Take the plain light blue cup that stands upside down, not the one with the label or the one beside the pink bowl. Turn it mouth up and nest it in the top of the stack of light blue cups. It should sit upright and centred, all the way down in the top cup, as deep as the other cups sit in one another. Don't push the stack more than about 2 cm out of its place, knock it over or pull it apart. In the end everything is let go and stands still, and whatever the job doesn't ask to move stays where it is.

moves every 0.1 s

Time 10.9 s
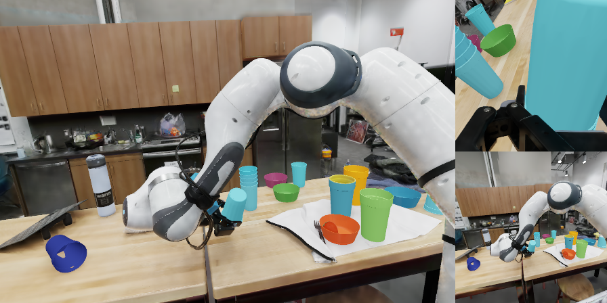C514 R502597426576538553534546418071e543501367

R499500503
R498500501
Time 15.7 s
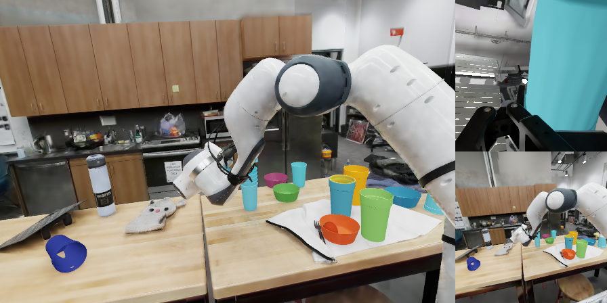C514 R520544480570467563444529578071e546502372

R501507511516501508490
R502507511516500508490
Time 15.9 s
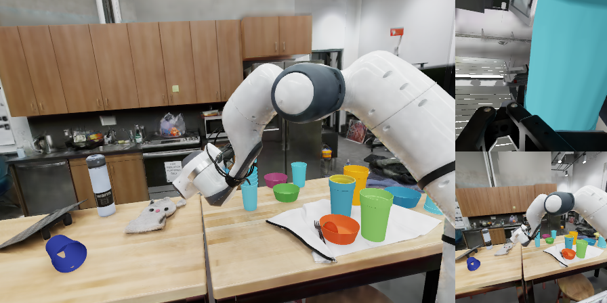C514 R520544481572465560443521580071e544504373

R503507509512500506490
R503509509512500506490
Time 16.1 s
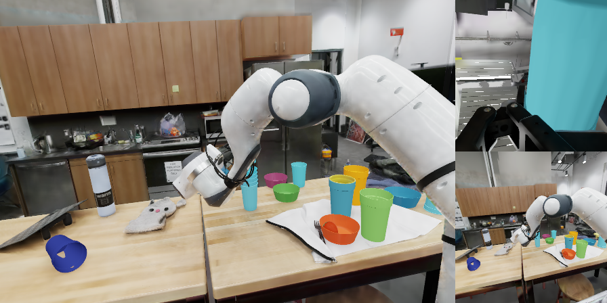C514 R520545482573464559443515580071e543507374

R503509509513501507490
R504510509513501507490
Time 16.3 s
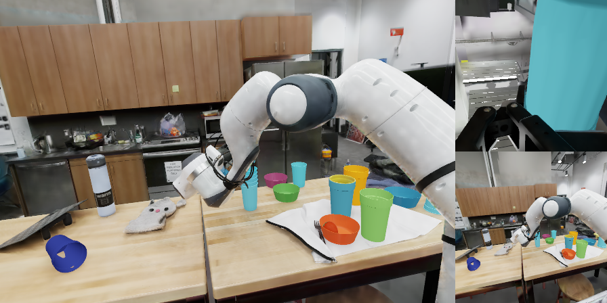C514 R520545483574463557442508581071e543509375

R503510507510501505490
R503509505506501503490
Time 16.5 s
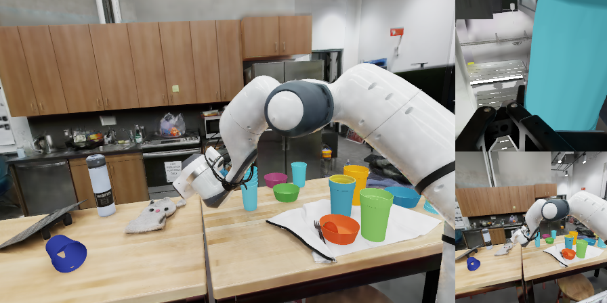C514 R520545484575463555442504581071e542510376

R503508503504501502490
R503506503
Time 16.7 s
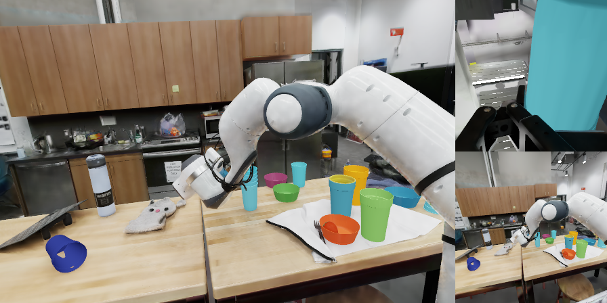C514 R520546484575462554442502581071e541512376

R503506502
R504506502
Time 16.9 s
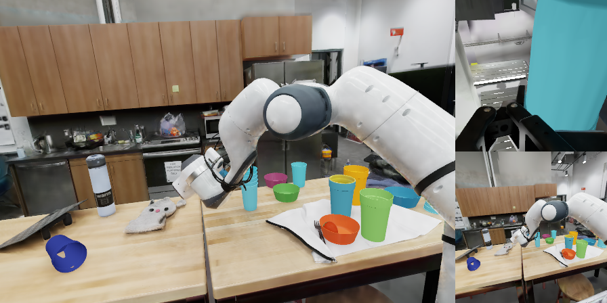C514 R520546484575462554442501581071e541512376

R504506502
R502505501
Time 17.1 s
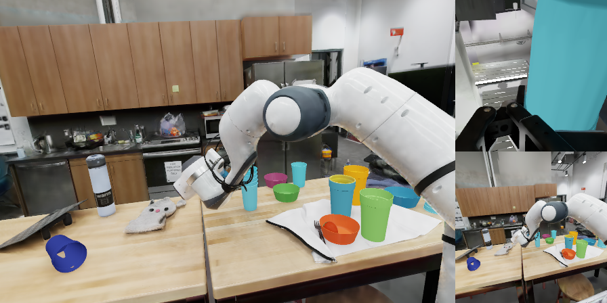C514 R521547484576462553442500582071e541513377

R501503501
hold
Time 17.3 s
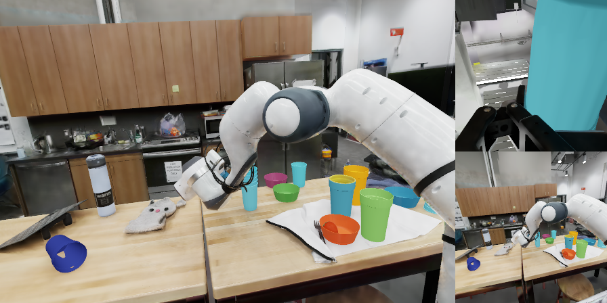C514 R521548485576462553443500582071e541513377

hold
hold
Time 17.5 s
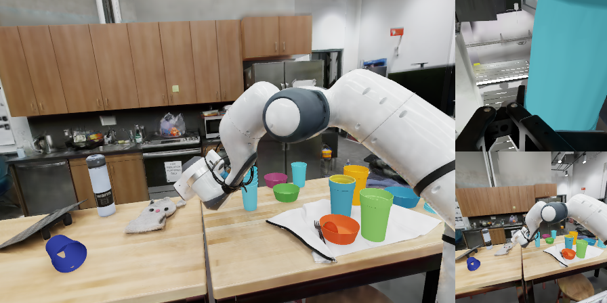C514 R521548485576462553443500582071e541514377

hold
hold
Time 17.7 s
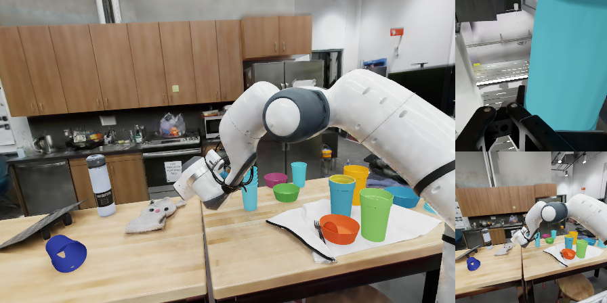C514 R521547485576462553443500582071e541514377

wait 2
R500504499
R500508499
R500514499
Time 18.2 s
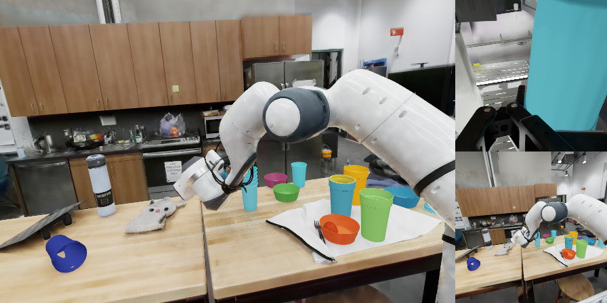C514 R521548485576462553443500582071e541514377

R500519499
R501525500
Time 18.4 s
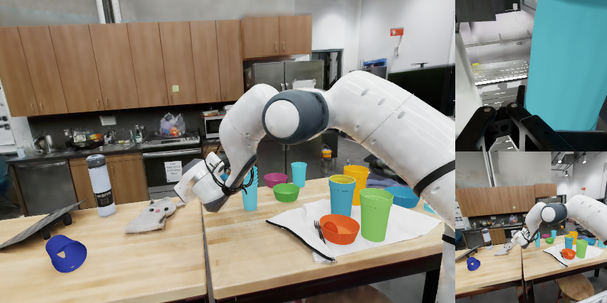C514 R521550485575462554442501582071e541515378

R501528500
R501530500
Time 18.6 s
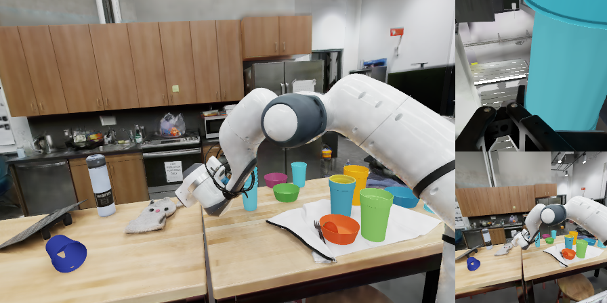C514 R521553485575462554442501581071e541516378

R501531499
R501530499
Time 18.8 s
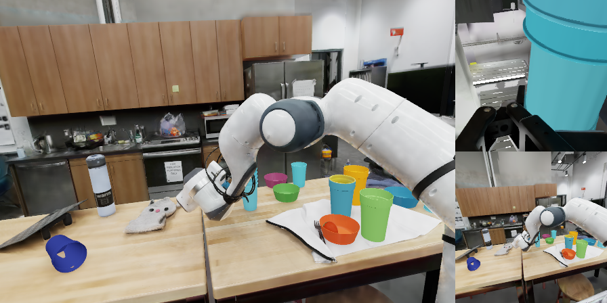C514 R521558485574461555441501581071e540519379

R501529499
R501521498
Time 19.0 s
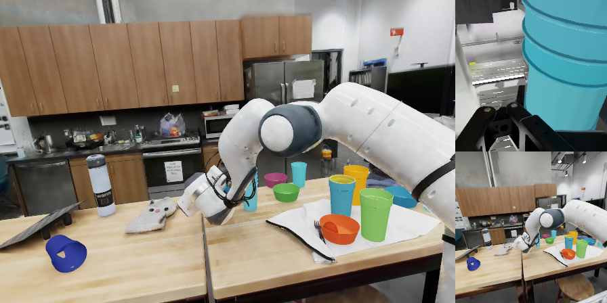C514 R521562485574461555441502581071e539522380

R501519498
R501517498500502502490
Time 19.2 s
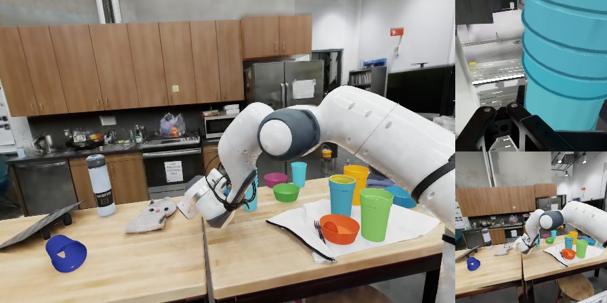C514 R520564485574461555441502581071e539523380

R502515498500502502490
R502515498500502502490
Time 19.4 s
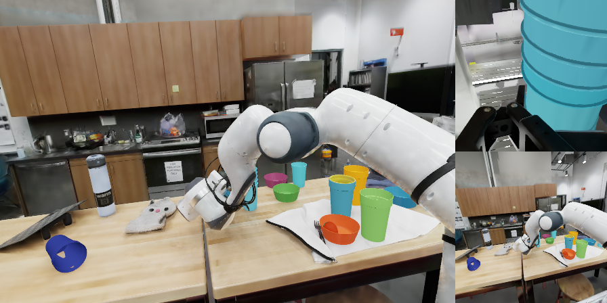C514 R520566485574461555441502581071e538525380

R502514498500502502490
R502513498500502502490
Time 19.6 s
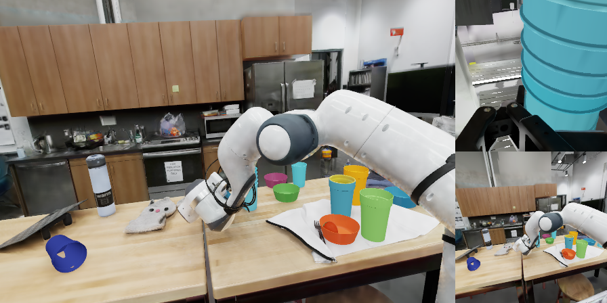C514 R520568485574461555441502581071e538526380

R502512497500502502490
R502512497500502502490
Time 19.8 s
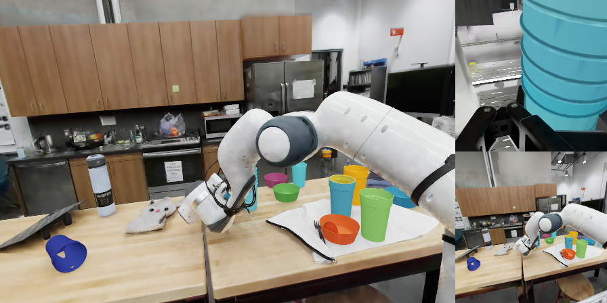C514 R520569485574461555441502581071e538527381

R502510497500502502490
R502508497500502502490
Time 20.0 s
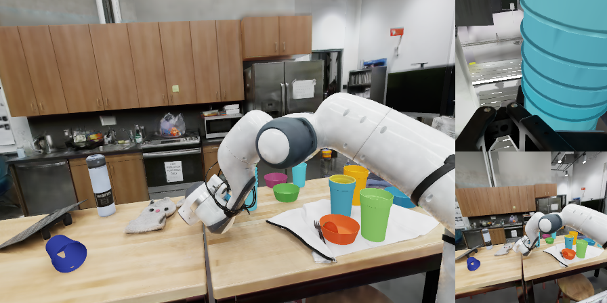C514 R520570485574461555441502581071e538528381

R502506497501502502490
R502505497501502503490
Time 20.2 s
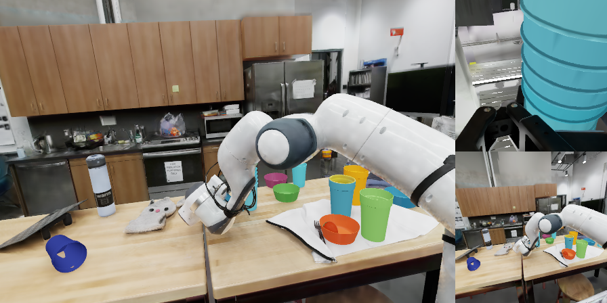C514 R520570485574461555441502581071e538528381

R502504497500502503517
R501503498500501502517
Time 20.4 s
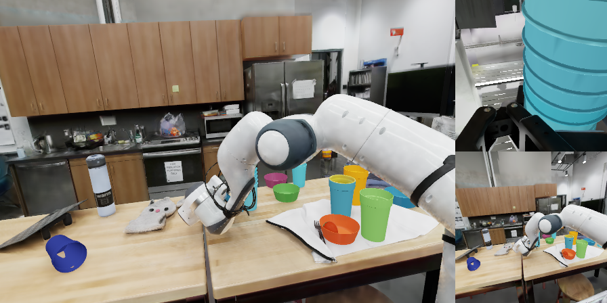C514 R521571485575462554442501582074e537528381

R500501498500501501517
R499501499500500500511
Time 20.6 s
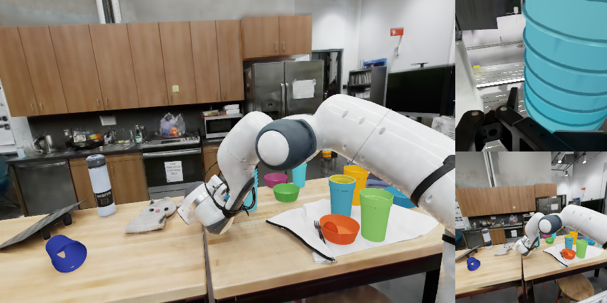C514 R521571485576462553443501582085e537529381

hold
hold
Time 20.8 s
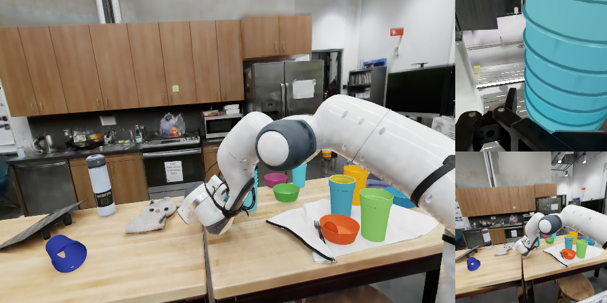C514 R521571485576462553443501582088e537529381

hold
hold
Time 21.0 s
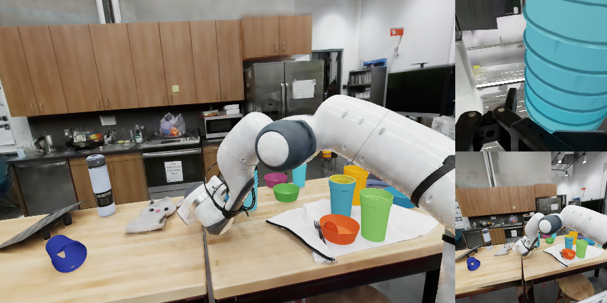C514 R521572484576462553443501582088e537529381

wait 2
R494497496
R487496491
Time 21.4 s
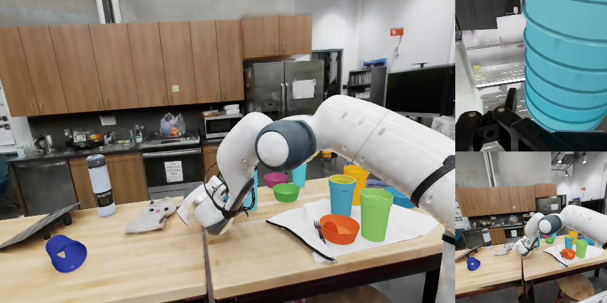C514 R520571484576462553442500582088e537529380

R478493485
R474491482
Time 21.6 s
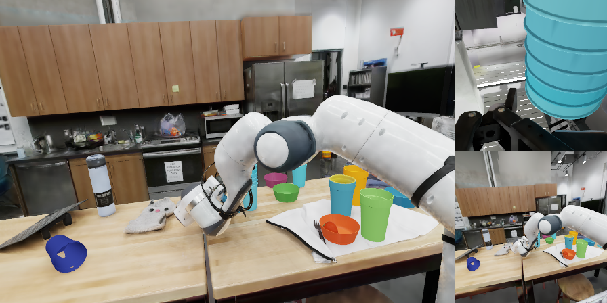C514 R517570482575462553442499581088e536529379

R474491482
R482494488
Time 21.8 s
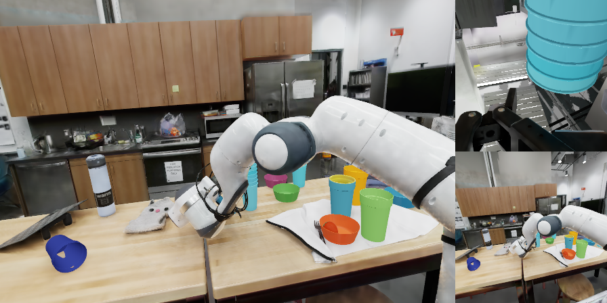C514 R513569478575462554442499581088e534529377

R486494492
R490494495
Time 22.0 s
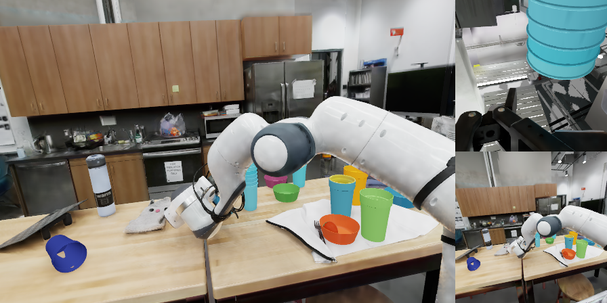C514 R511568477575462554441499581088e534530376

R491494496
R492495496
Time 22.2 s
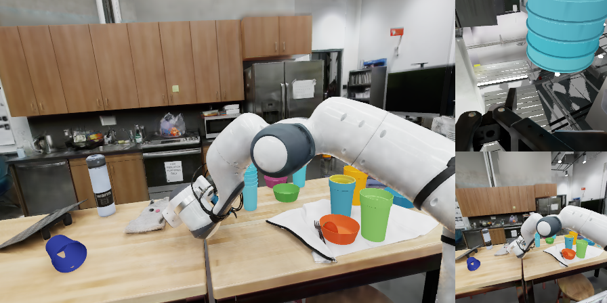C514 R510567476575462554442499581088e533530376

R492495496
R492496496
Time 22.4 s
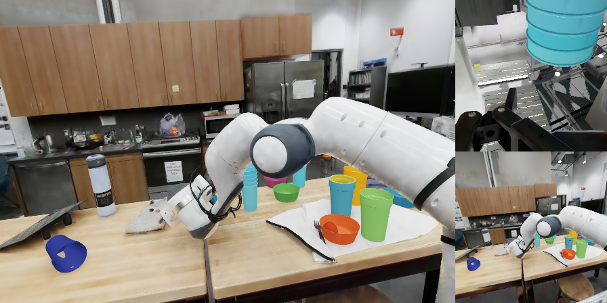C514 R509566476575462554442499581088e533530375

R492496496
R492496495
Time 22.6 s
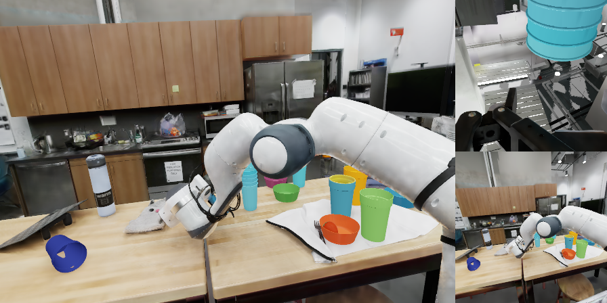C514 R507565475575462554442499581088e532530375

R494497497
R496498498
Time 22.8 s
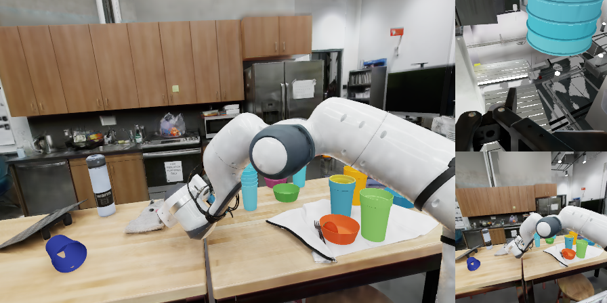C514 R506565474575462554442499581088e532530374

hold
hold
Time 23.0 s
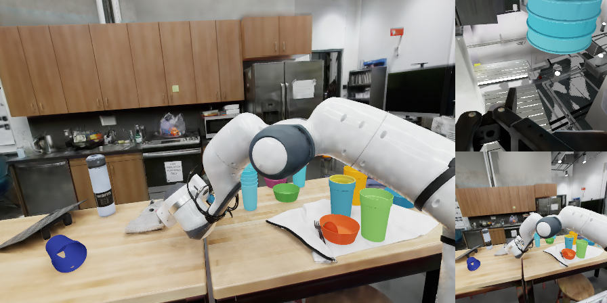C514 R506565474575462553442499581088e532530374

hold
hold
